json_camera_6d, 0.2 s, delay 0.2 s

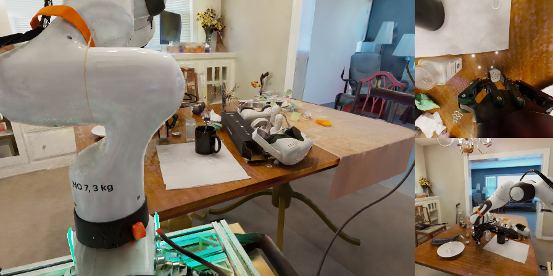R -196 -16 1138, 1 94 35, -99 6 -14, 33. Camera 416, 1 -94 -35
{"arm": {"position": [-0.196, -0.016, 1.138], "rotation": [0.149, 0.350, -0.925, -0.989, 0.058, -0.137], "gripper": 0.033}}

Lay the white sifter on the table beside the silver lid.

{"arm": {"position": [-0.198, -0.006, 1.151], "rotation": [0.140, 0.350, -0.926, -0.990, 0.044, -0.133], "gripper": 0.013}}
